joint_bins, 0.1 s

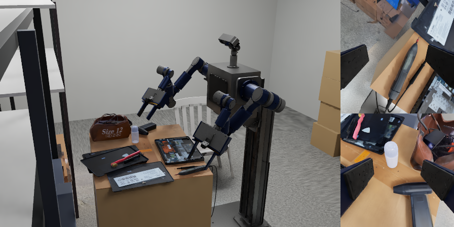R joints -50 83 66 -123 23 108 16, 492 -130 134, 65 30 -70, 42 -91 0, 73. L joints -118 -113 95 -146 38 138 -11, 389 403 83, 52 3 -86, 53 -80 29, 86. Camera 989 1675 829, -32 -88 -34, -94 34 0

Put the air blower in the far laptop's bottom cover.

115 114 139 113 140 127 128 218 128 128 128 128 128 128 128 255
